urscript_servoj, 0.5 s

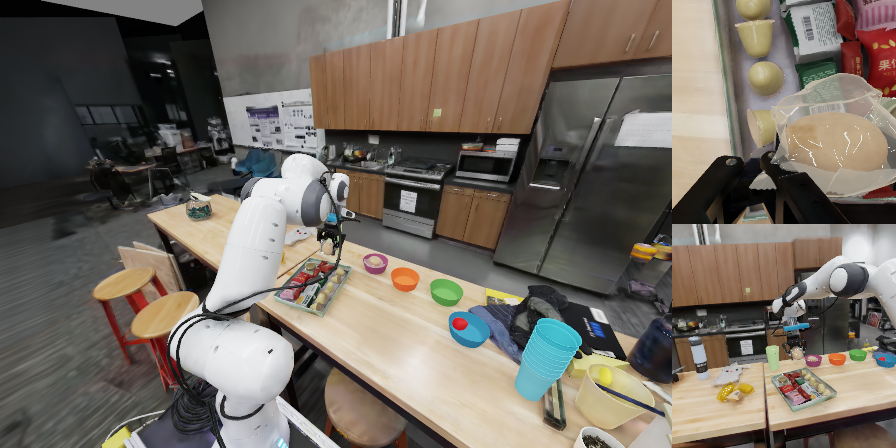R joints 9 35 7 -80 2 91 19, 575 173 138, -45 -1 -89, 6 100 -5, 58. Camera -127 -335 701, 75 49 -44, 52 -85 -5
servoj([0.1587, 0.6161, 0.1214, -1.3898, 0.0322, 1.5801, 0.3314])
rq_move(89)

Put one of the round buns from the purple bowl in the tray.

servoj([0.1745, 0.7439, 0.1461, -1.3937, -0.0080, 1.6416, 0.1852])
rq_move(203)
